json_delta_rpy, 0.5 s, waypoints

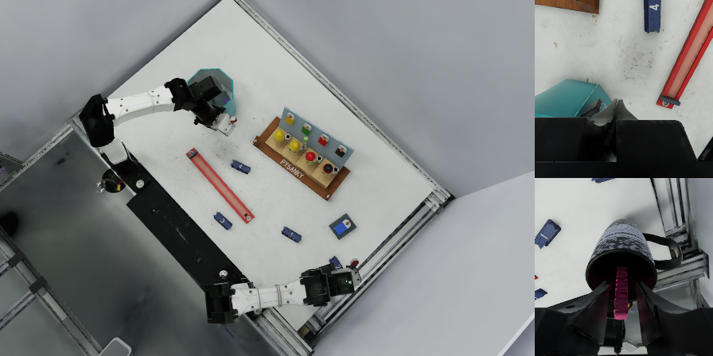R 187 -445 167, 18 -9 -98, -44 -90 0, 32. L 327 156 126, 14 -48 -87, -97 -26 -1, 0. Camera 116 -321 1487, 15 16 -98, 72 -70 0

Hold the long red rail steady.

{"right": {"position": {"x": -8.2, "y": 3.8, "z": 47.0}, "rotation": {"roll": -2.6, "pitch": -4.7, "yaw": 0.2}, "grip": 0.35}, "left": {"position": {"x": -78.1, "y": 21.2, "z": -18.0}, "rotation": {"roll": -11.3, "pitch": -0.2, "yaw": -9.4}, "grip": 0.51}}
